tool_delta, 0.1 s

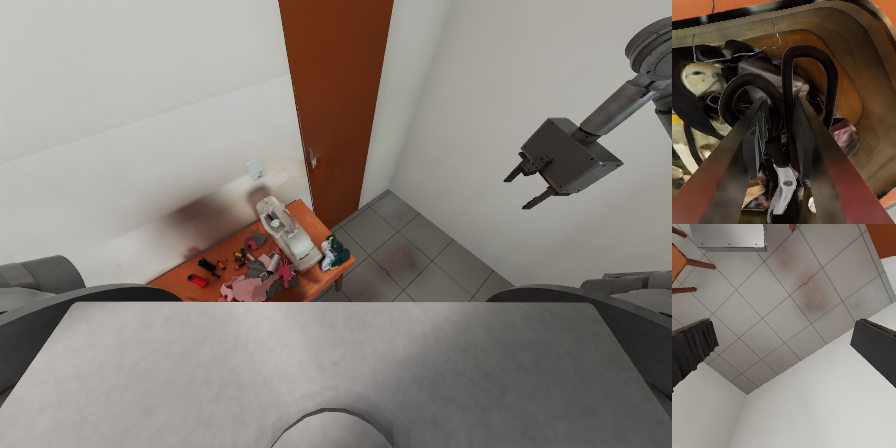R 525 405 365, 1 100 -1, 0 1 100, 96. L -711 1001 53, -2 100 -4, 93 0 -36, 17. Base. Camera 1038, 0 85 53, 100 0 0

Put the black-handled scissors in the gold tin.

R500500500 L500500509500500500488 B500500500
